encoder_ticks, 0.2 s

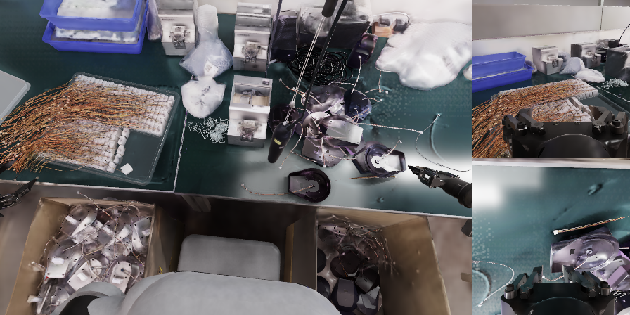R joints -153 12 110 88 -99 36 30, 451 -556 73, 62 26 -74, -12 97 23, 30. L joints 112 -46 -98 -86 -48 10 76, 298 575 164, 85 -45 -28, -47 -88 0, 88. Camera 131 -29 890, 34 3 -94, 10 -99 0
302,2182,3296,3046,917,2460,2393,30,3322,1524,928,1066,1504,2156,2912,88

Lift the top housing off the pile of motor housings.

299,2173,3294,3043,906,2453,2395,30,3322,1524,928,1066,1504,2156,2912,88
